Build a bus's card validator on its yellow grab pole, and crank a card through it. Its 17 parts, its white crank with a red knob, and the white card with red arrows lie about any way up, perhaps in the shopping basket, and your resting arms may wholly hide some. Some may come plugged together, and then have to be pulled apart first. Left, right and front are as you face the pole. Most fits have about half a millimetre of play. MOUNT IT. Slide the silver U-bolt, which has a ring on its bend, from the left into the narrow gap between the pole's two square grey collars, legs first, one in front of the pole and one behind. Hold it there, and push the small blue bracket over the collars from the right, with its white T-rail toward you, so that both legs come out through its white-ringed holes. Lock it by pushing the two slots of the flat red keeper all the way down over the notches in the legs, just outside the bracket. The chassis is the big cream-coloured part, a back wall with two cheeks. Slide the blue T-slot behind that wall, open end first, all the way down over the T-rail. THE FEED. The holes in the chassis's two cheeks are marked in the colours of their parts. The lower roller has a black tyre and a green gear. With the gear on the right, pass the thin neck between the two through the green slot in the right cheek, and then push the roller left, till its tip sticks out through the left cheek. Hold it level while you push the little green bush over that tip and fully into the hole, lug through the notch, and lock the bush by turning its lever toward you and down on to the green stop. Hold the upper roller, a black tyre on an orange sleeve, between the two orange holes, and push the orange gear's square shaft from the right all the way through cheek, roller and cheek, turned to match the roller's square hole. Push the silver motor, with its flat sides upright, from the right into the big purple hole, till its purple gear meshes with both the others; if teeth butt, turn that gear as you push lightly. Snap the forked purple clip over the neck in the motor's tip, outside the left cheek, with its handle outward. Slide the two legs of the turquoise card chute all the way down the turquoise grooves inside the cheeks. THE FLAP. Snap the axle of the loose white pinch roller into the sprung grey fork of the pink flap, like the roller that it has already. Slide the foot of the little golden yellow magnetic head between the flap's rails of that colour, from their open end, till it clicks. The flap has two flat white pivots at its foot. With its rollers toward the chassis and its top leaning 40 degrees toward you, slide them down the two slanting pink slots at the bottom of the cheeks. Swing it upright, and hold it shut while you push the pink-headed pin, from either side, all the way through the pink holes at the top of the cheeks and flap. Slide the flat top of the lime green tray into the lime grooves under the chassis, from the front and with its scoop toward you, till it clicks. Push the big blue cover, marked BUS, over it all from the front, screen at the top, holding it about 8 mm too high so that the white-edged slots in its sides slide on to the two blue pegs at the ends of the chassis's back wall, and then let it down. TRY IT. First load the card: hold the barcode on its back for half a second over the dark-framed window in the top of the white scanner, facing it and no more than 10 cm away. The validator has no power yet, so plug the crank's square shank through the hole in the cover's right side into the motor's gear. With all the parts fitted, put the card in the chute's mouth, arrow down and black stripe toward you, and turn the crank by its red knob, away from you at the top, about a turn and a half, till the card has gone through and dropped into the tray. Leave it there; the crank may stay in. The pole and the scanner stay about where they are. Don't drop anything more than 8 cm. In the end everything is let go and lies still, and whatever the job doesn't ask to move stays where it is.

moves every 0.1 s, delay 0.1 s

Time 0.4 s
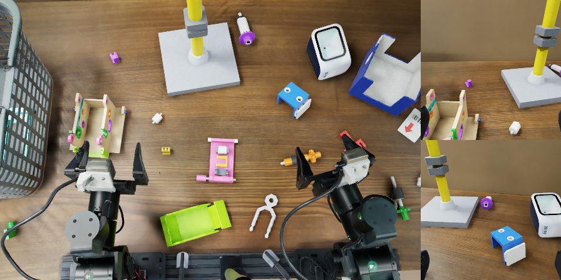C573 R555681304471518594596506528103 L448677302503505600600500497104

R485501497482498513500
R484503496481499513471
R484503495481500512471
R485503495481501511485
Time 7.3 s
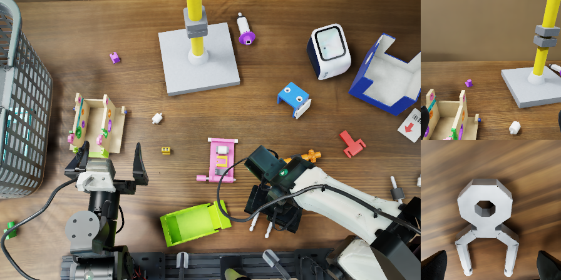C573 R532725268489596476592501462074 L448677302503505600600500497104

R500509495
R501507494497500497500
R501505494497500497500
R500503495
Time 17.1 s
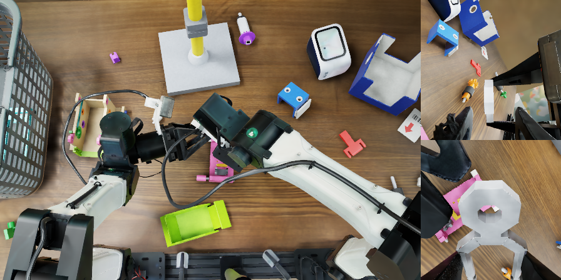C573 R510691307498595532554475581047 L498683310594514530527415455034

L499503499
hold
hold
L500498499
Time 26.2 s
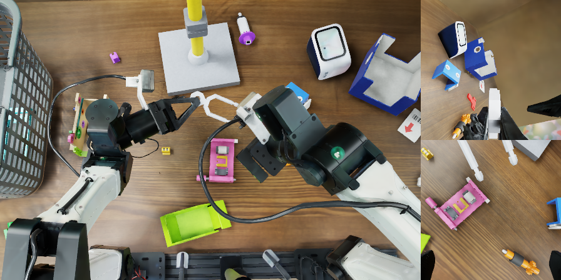C573 R523669303476588540571488569094 L490670326586507550526409468008

R509491495502504517500 L469501543488484491493
R507490496503504517500 L468502543488485491493
R506491497504503518500 L467503543489486491493
R506492497504503517500 L467505542489486491493
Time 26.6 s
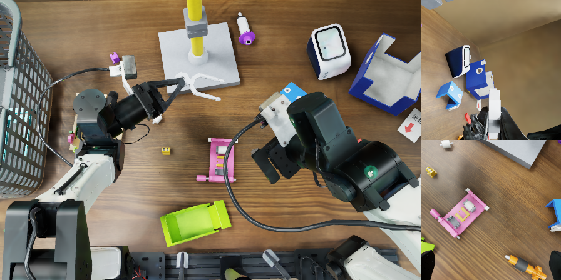C573 R528666303465581547577496564094 L481669337580505560522405478008

R505492499505502517500 L466508542489487491493
R502491501506502517500 L465510542490487491493
R502492502505502517500 L465511541490487491493
R502492504505501516500 L464514539490488491493
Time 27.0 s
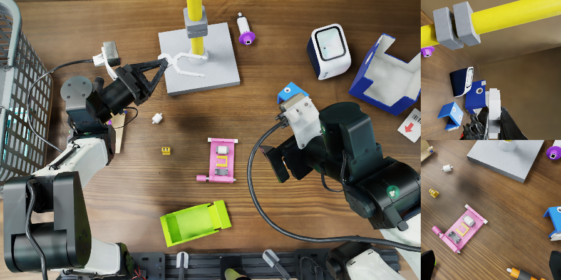C573 R532664304456571556580502560094 L472670348573503568517403486008

R503491507506501516500 L463515539491488491493
R502490507507500516500 L463517538491488491493
R503489508508500516500 L464520537491488490493
R503487510509499516500 L463521537491488490493
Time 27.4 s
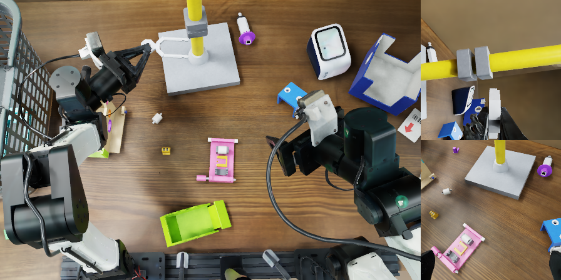C573 R535662308450558565582508556094 L462673359567502574512401492008

R503489509508499514500 L466521534491488490493
R506487511510498514500 L477521532492489490493
R510484515513498515500 L489520531493490491493
R516481517516498515500 L503518525493492492493
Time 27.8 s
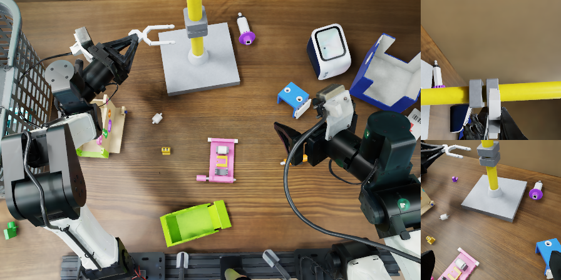C573 R540657315447540575583510554094 L455677367561500579505400497008

R519482515516496514500 L514514519494494494493
R519485510515494510500 L514510513496496496493
R516489505513493507500 L505509511496496497493
R511493502510493506500 L496510510496495498493
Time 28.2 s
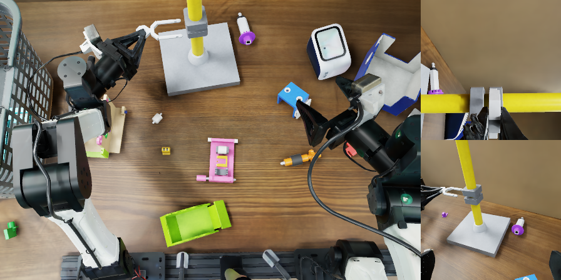C573 R550651322446517582584507554094 L460678370560500580502400499008

R506496500506493505500 L495510509496495498493
R505498498504493503500 L495511509496496498493
R505498498504494502500 L496511508496496498493
R505497498504495501500 L497510506496497498492
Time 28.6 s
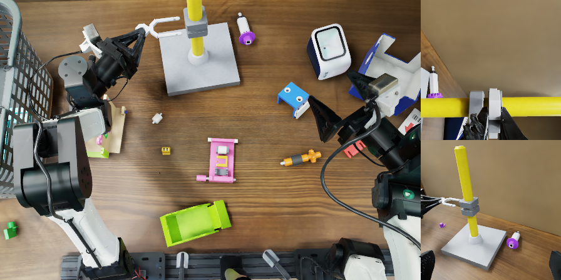C573 R554649323444508582583504556094 L458679371558500582501400500008

R505498498504496501500 L499508503497498499492
R505499499504496501500 L500503502
R505499499503496501500
R505500499502496501500
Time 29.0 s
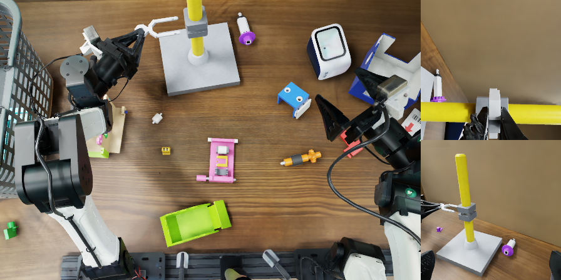C573 R557648323443503582582500557094 L458681372556502583500400502008

R503499498502497501500
R501500498501497501500
R499501498500497501500
hold
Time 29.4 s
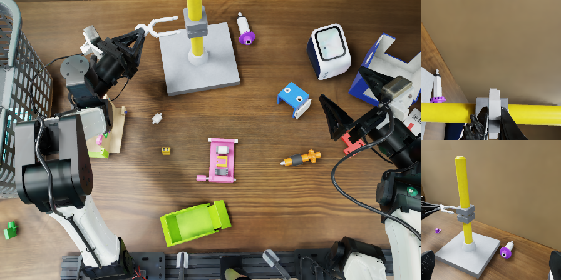C573 R558647323442502582582499558094 L458681372556502583500400502008

hold
hold
hold
hold
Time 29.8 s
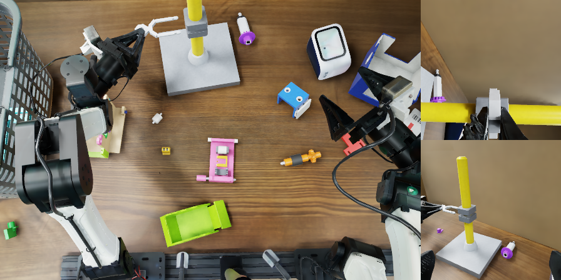C573 R558648323441501581581500559094 L458681372556502583500400502008

hold
hold
hold
hold
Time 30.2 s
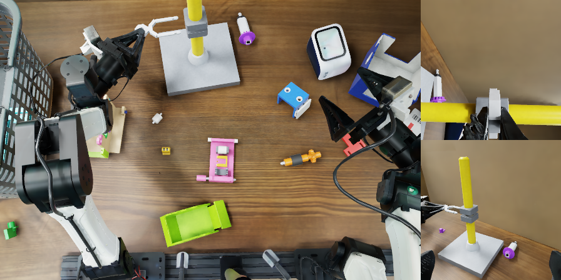C573 R557648323440501580580500560094 L458681372556502583500400502008

L503500500
L506501501501500501492
L508501501
L508500502
L503498502
L500498502
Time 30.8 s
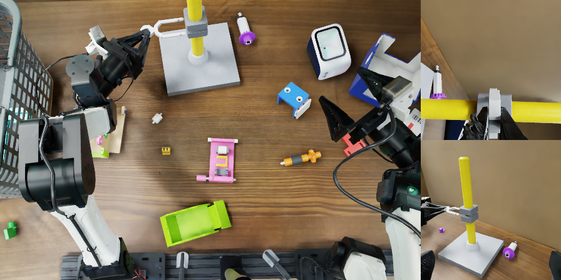C573 R557648323440501580580500560094 L461681372557502582500400503008

L498499501
L498499501
L498499501
L498499501
L499498500
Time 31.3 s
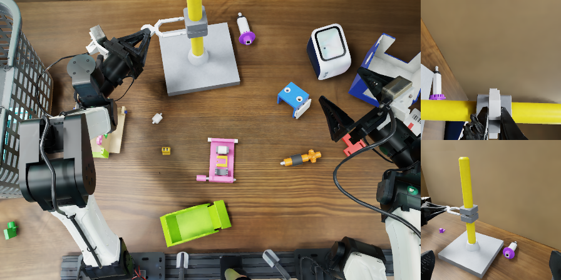C573 R557648323440501580580500560094 L461681372557502582501400503008

hold
hold
hold
hold
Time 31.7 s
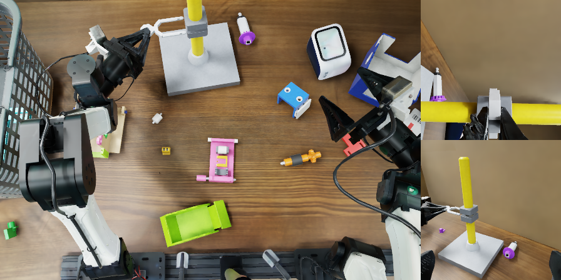C573 R557648323440501580580500560094 L461681372556502583501400502008

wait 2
L502499500
L505499501500500499492
L507499501
L509500501
L507501502
L504501502
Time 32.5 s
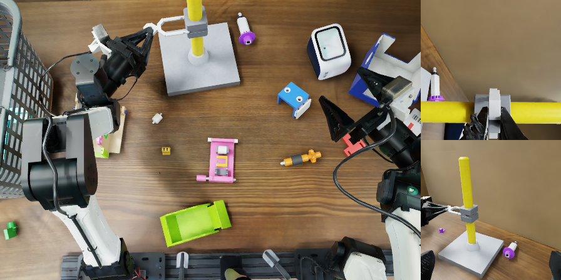C573 R557648323440501580580500560094 L464681373556501583501400501008

L501501502
hold
hold
L503501501
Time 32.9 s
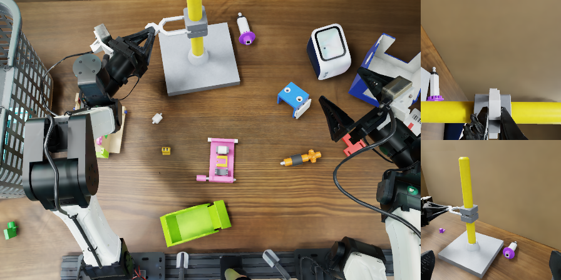C573 R557648323440501580580500560094 L464681373556501583501400501008

L505501501
L508501502
L510501502
L512501503
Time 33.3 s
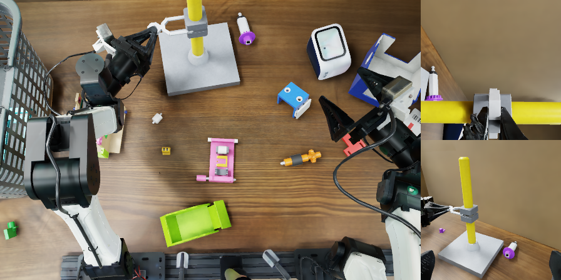C573 R557648323440501580580500560094 L466681373556501583501400501008

L512501503
L513501503
L513501502
L514501502
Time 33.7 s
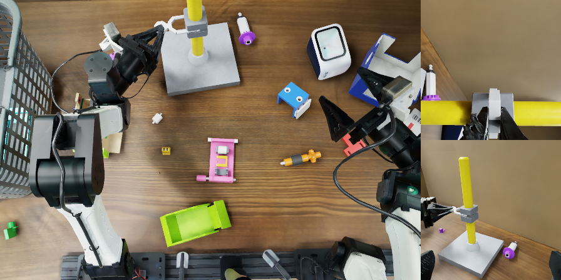C573 R557648323440501580580500560094 L470681374556501583501400501008

L513501503
L514501503
L514501503
L513501502
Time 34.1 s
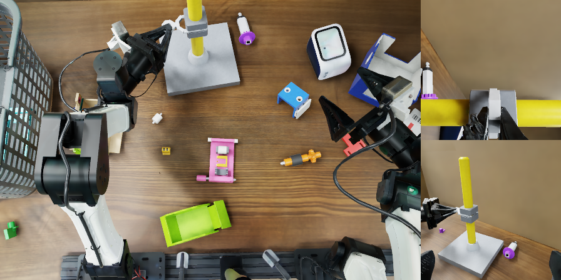C573 R557648323440501580580500560094 L475681375556501583501400501008

L511501502
L509501502
L509501502
L509501502
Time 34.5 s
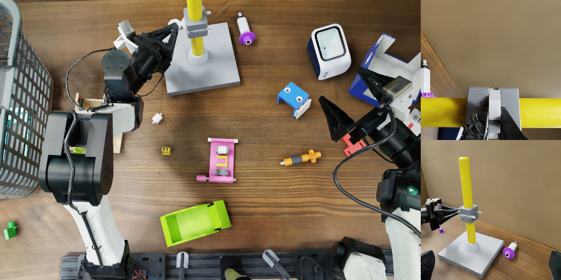C573 R557648323440501580580500560094 L478681376556501583501400501008

L509501502
L507501502
L504501501
L504501501
